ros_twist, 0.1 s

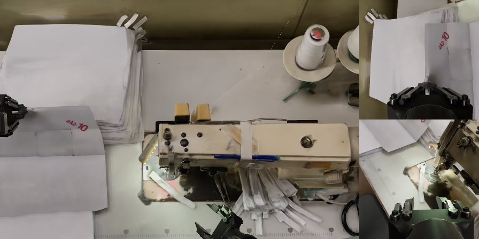R 313 -86 114, 51 40 -76, 80 -54 26, 50. L 555 328 162, 45 -20 -87, -89 -1 -46, 9. Camera 114 -30 1335, 33 0 -94, -1 -100 0

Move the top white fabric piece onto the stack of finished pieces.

right_twist: {linear: {x: 0.000, y: 0.000, z: 0.000}, angular: {x: 0.00, y: 0.00, z: 0.00}}
right_gripper: {position: 0.050}
left_twist: {linear: {x: 0.121, y: -0.049, z: 0.027}, angular: {x: 0.02, y: -0.22, z: -0.01}}
left_gripper: {position: 0.000}
